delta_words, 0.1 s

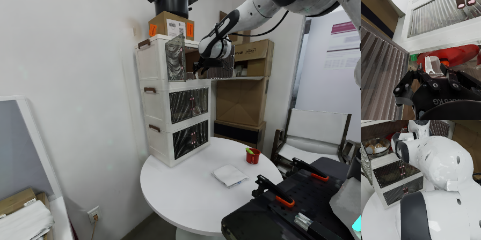R 134 -27 1057, -28 67 68, -92 0 -38, 60. Camera 594, -2 30 96, 100 6 0

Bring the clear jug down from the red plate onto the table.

R left 5 down 5 away 12 tipaway 0 open 1
